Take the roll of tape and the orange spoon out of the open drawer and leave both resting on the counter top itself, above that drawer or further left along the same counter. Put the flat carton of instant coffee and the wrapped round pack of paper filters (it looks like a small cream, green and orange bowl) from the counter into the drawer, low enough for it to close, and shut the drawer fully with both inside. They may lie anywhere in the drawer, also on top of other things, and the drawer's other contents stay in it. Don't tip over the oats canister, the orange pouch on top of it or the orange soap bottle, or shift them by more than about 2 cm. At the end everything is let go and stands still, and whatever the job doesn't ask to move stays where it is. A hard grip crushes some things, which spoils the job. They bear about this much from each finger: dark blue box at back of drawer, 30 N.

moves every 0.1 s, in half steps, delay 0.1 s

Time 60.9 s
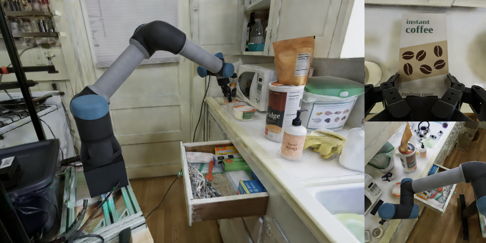C522 R575579540531595502507500400071

R490460376
R479456351
R466458334500500502490
R447460321
R429464316
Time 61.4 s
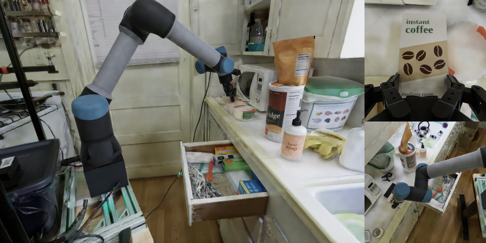C522 R568570506529596502507500400071

R411472317
R395480324500500500490
R382492335
R375502351
R372512372
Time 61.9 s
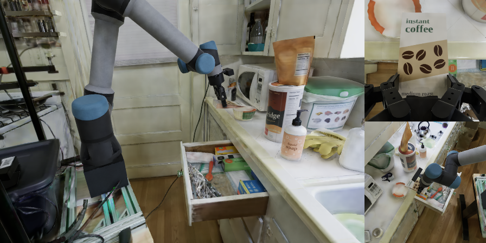C522 R544566467528596502507500400071

R377518393500498500490
R389520415
R406520434
R429518454
R456512473
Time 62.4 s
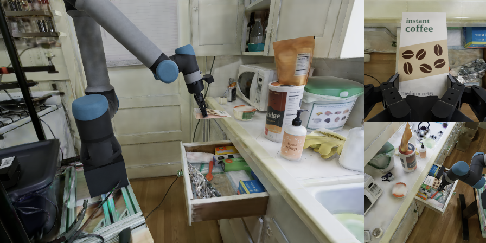C522 R519570448528596502508499400071

R483506489
R498500496
hold
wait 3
R508512494
R525542476500500502490
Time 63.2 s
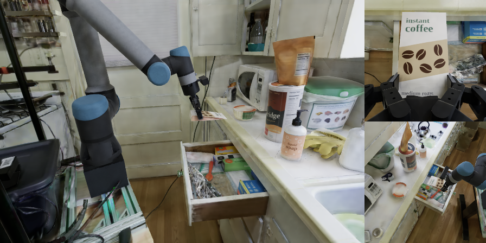C522 R517571447528596502508500400071

R543586453500500504490
R554628429498500506490
R549654411498500508490
R532668400498498508490
R512666401500498508490
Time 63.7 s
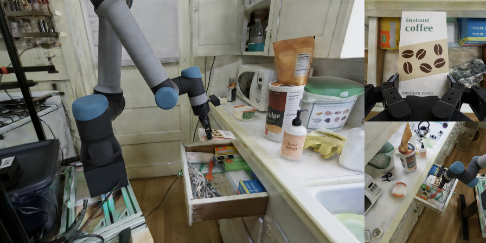C522 R528598431525597501508499400071

R495650412
R486618433
R483576457
R489534483
R494510496
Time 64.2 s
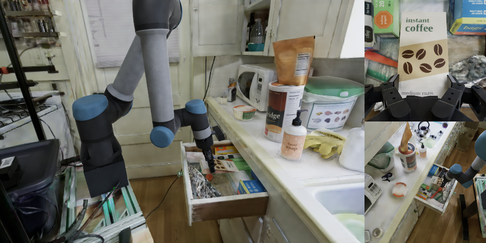C522 R526621417523597501509499400071

R496502500
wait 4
R510508501
R520514503502500498490
R530518502
R528516502502500496490
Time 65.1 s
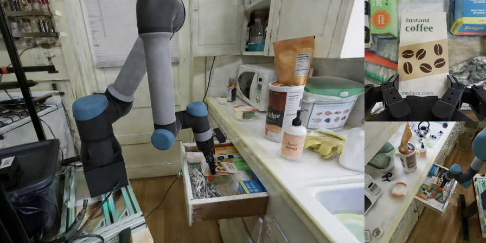C522 R529623417523597502509500400071

R530516502500500494490
R530516502500500494490
R526514502
R526514502500502496490
R524518503
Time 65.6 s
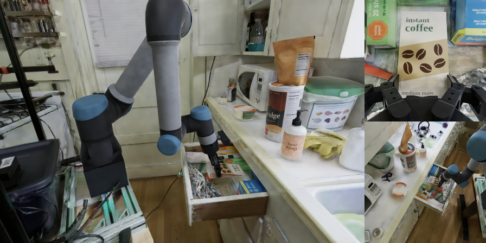C522 R534627417526596502509500400071

R528520502
R528520502
R526518502
R522520503
R518520503
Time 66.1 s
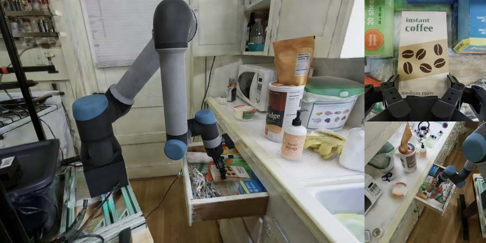C522 R540631418527596502508500400071

R518518501
R516516501
R516514501
R514514501
R514512501
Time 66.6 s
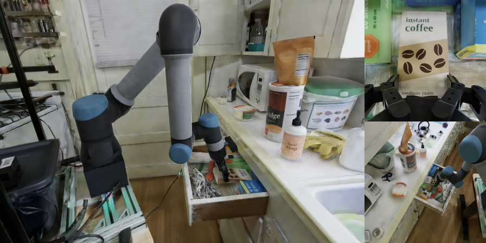C522 R543635418527596502508500400071

R510510501
R510510501
R508510502
R510510501
R508508502
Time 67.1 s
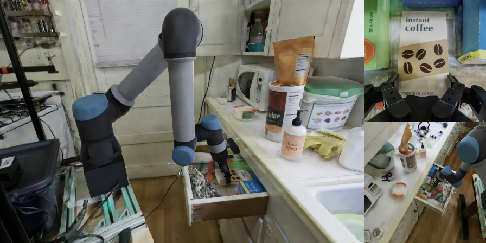C522 R545637418527596502508500400071

R508506500
R506506500
R506504500
R506504500
R506504500
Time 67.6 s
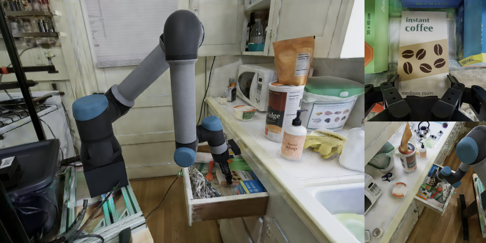C522 R547638418527596502508500400071

R504506502
R504506502
R504506502
R506504500
R506504500
